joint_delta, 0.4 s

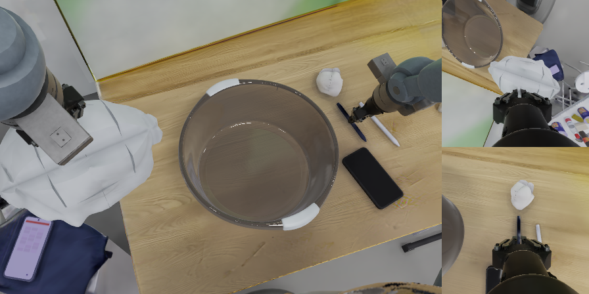R joints -119 -42 30 88 126 -16 -4, 463 -469 15, 24 3 -97, 9 -100 0, 11. L joints 82 54 -71 -106 -25 -18 68, 469 182 410, 32 3 -95, -39 92 -10, 10. Camera 119 63 948, 39 -16 -91, -37 -93 0

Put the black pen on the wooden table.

R505500498502500498500529 L505528479495483511491490
